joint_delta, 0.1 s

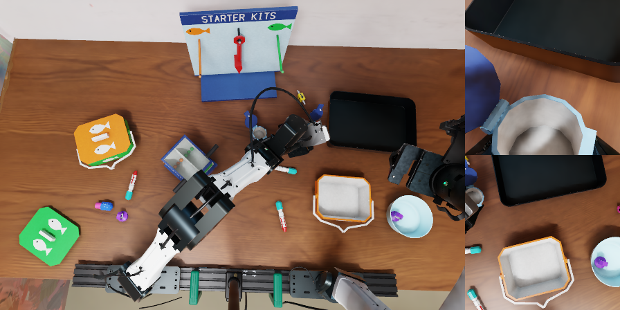R joints -16 81 111 -92 0 0, 261 -334 365, 44 -14 -89, -30 -95 0, 97. L joints -45 138 94 7 7 27, 433 -212 54, 48 -66 -58, -88 -36 -32, 49. Camera 145 6 874, 25 1 -97, 3 -100 0

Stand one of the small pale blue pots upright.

L504491451590501350458
